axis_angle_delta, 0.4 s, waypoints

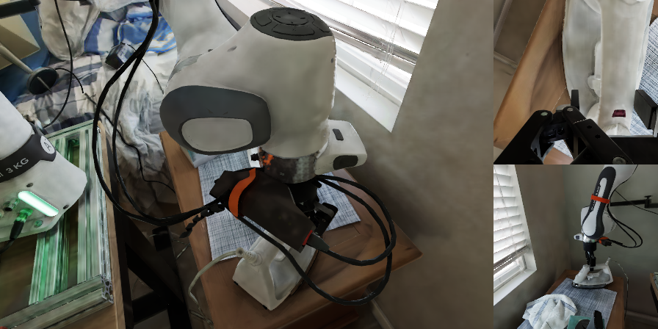R 401 -272 114, 0 0 -100, -45 89 0, 58. Camera 273 -488 551, 19 65 -74, 91 -40 -12

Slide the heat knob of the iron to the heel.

position: -1.0 0.5 4.1; rotation: -0.45 0.14 0.88 3.9
